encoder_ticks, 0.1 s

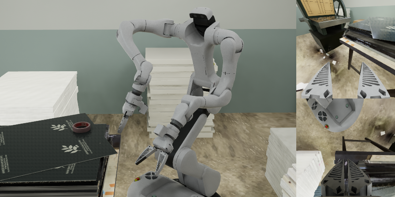R joints 31 -24 -139 -118 0 -49 47, 358 -161 48, 35 -22 -91, 64 77 6, 11. L joints 67 -1 0 -102 0 54 0, 522 223 38, 78 -1 -63, -1 -100 1, 119. Base. Camera 1476 1182 880, -67 -66 -34, -71 71 0
2396,1771,470,706,2045,1485,2579,11,2812,2042,2050,884,2053,2662,2044,119,0,0,2048

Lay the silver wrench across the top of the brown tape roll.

2389,1852,428,722,2136,1374,2537,12,2812,2042,2050,884,2053,2662,2044,119,0,0,2048
